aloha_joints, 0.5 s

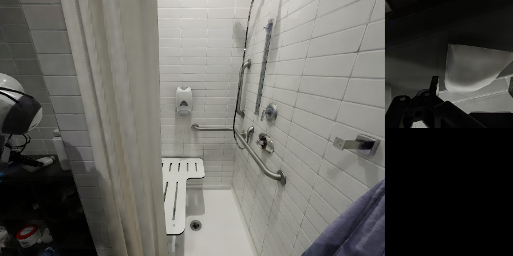R joints 22 64 38 -81 -105 131 122, 575 576 487, 70 9 -71, 6 98 18, 87. Camera 14 -365 948, 93 16 -34, 17 -99 1
[0.390, 1.112, 0.665, -1.418, -1.837, 2.285, 2.135, 0.99]

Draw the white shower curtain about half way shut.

[0.335, 0.747, 0.692, -1.875, -1.847, 2.185, 2.268, 0.99]
